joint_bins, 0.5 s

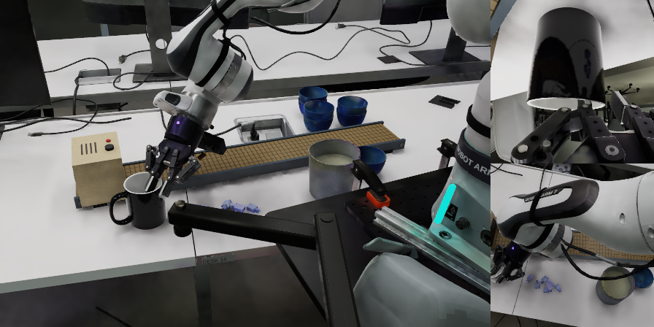R joints -6 71 38 -97 17 137 -128, 422 413 92, -51 61 -61, -77 -64 0, 30. Camera -384 528 667, 79 -30 -54, -36 -93 0

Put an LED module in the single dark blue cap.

132 81 125 90 120 148 143 87
